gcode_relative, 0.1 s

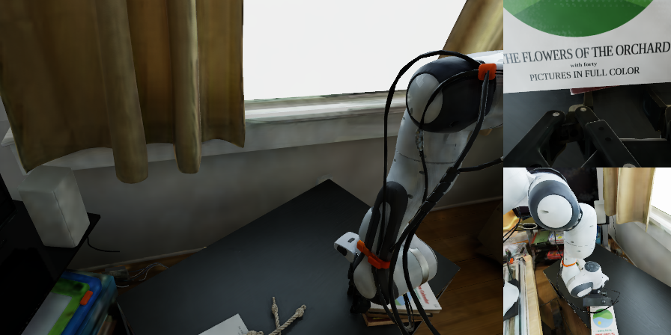R 392 -47 14, -2 -1 -100, -91 42 2, 51. Camera 24 450 862, 73 -32 -60, -35 -93 6

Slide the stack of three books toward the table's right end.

G91 G1 X-1.1 Y-4.5 Z0.3 A0.0 B0.0 C0.0 S51.7
